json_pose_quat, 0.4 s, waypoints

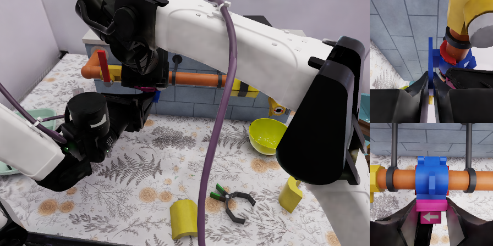R 335 118 199, 76 4 -65, 7 -100 1, 40. L 334 124 163, 99 -14 -6, 6 0 100, 6. Camera -113 2 519, 72 5 -69, 11 -99 4
{"right": {"position": [0.335, 0.118, 0.199], "rotation": [0.008, -0.909, -0.034, -0.416], "gripper": 0.040}, "left": {"position": [0.334, 0.124, 0.163], "rotation": [0.520, 0.549, 0.479, 0.446], "gripper": 0.006}}

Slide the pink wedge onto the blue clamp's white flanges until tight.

{"right": {"position": [0.337, 0.118, 0.201], "rotation": [0.007, -0.908, -0.034, -0.417], "gripper": 0.062}, "left": {"position": [0.304, 0.129, 0.146], "rotation": [0.510, 0.563, 0.479, 0.439], "gripper": 0.021}}
